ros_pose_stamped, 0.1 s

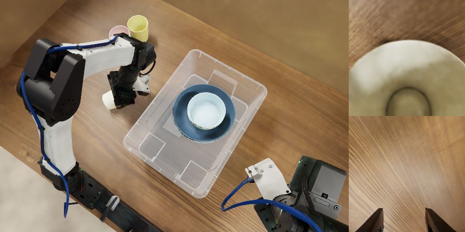R 257 -240 203, 22 -13 -97, 84 -48 25, 40. L 294 312 35, -36 29 -88, -62 -79 -1, 71. Camera 155 -39 755, 25 19 -95, 55 -83 -2
right_pose: {position: {x: 0.2566, y: -0.2402, z: 0.2027}, orientation: {x: 0.859, y: 0.495, z: 0.062, w: 0.112}}
right_gripper: {position: 0.0397}
left_pose: {position: {x: 0.2943, y: 0.3119, z: 0.0353}, orientation: {x: -0.918, y: 0.315, z: 0.226, w: 0.081}}
left_gripper: {position: 0.0705}

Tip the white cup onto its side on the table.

right_pose: {position: {x: 0.2567, y: -0.2403, z: 0.2029}, orientation: {x: 0.859, y: 0.495, z: 0.062, w: 0.112}}
right_gripper: {position: 0.0401}
left_pose: {position: {x: 0.2965, y: 0.3116, z: 0.0354}, orientation: {x: -0.918, y: 0.316, z: 0.224, w: 0.084}}
left_gripper: {position: 0.0292}
